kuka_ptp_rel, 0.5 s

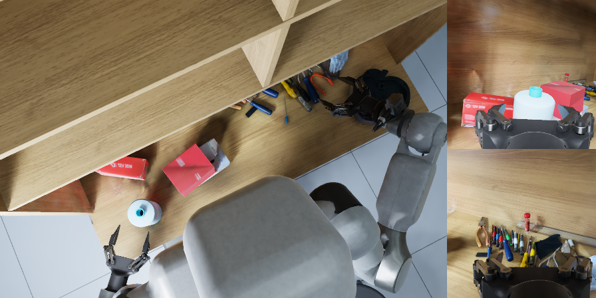R joints 83 -73 -85 116 3 -30 -80, 293 -458 211, 74 30 -60, 37 -93 -1, 89. L joints 131 -61 -50 -109 -34 -35 44, 173 236 158, 76 -63 -14, -62 -78 11, 89. Camera 100 -18 1326, 15 -7 -99, -44 -90 0

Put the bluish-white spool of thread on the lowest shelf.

L: PTP_REL {A1 -7.42, A2 -2.61, A3 -0.85, A4 6.66, A5 7.07, A6 -2.11, A7 6.50}
